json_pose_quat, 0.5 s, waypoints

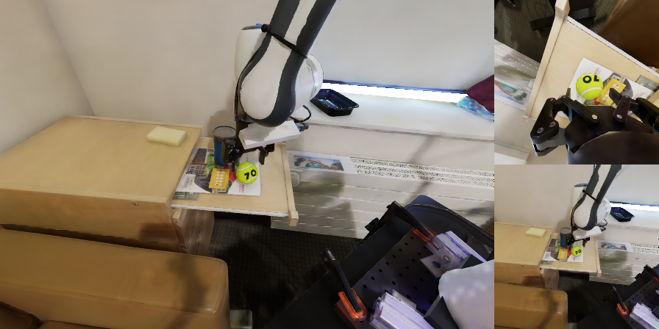R 508 88 16, 1 -1 -100, 17 99 -1, 86. Camera 140 356 407, 62 -45 -64, -54 -84 6
{"arm": {"position": [0.508, 0.088, 0.016], "rotation": [0.008, 0.084, 0.996, -0.006], "gripper": 0.086}}

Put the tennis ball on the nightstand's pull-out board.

{"arm": {"position": [0.502, 0.089, 0.094], "rotation": [-0.002, 0.083, 0.997, -0.003]}}
